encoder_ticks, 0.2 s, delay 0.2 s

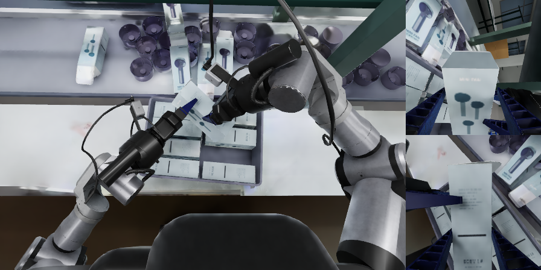R joints -62 -46 34 -102 -84 82 -83, 402 -30 252, 11 56 -82, 79 -55 -27, 61. L joints -5 31 -22 -132 23 40 10, 417 33 244, 78 -56 -28, 6 -38 92, 84. Camera 167 11 884, 25 -3 -97, 0 -100 3
1338,1521,2432,886,1094,2985,1104,61,1990,2399,1795,543,2306,2499,2165,84

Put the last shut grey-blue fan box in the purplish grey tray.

1338,1521,2432,886,1094,2985,1104,58,2052,2438,1817,476,2318,2495,2160,85
